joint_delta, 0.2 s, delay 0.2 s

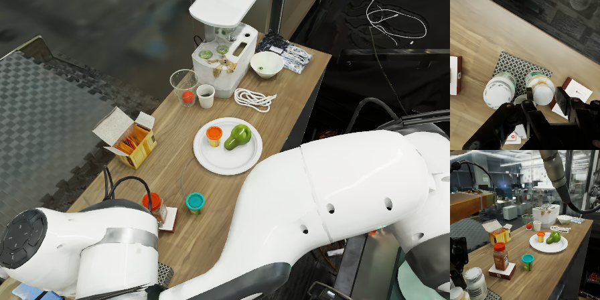R joints 27 43 9 -70 -6 104 4, 595 387 155, -11 -7 -99, -51 86 0, 32. Camera 372 400 851, 27 -48 -83, -87 -49 0

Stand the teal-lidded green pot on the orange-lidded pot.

R468427501443508495487512
